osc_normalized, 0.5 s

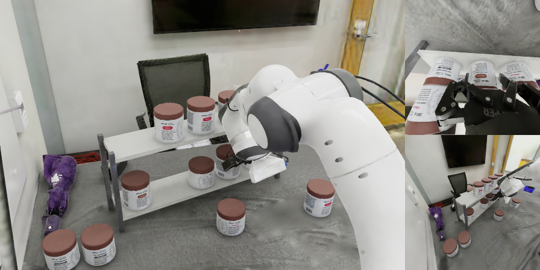R 762 -3 115, 61 15 -78, -25 97 -1, 86. Camera -259 433 843, 84 -26 -48, -29 -96 0

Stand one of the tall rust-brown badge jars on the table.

[0.080, 0.021, -0.012, 0.000, 0.000, 0.000, -0.95]
